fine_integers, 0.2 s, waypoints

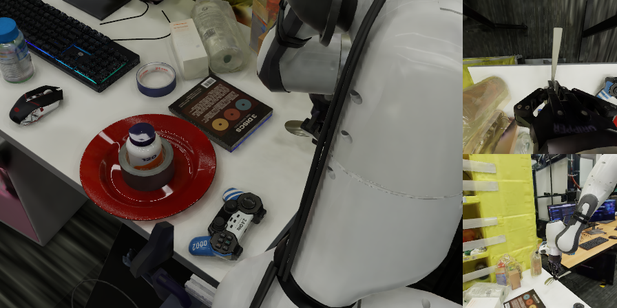R 462 229 60, 0 0 -100, -100 8 0, 12. Camera -229 -17 875, 53 35 -77, 56 -83 1
46198,22934,6031,-21315,23077,-42,1223

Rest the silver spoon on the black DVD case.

46305,23626,7442,-21191,23176,-46,53
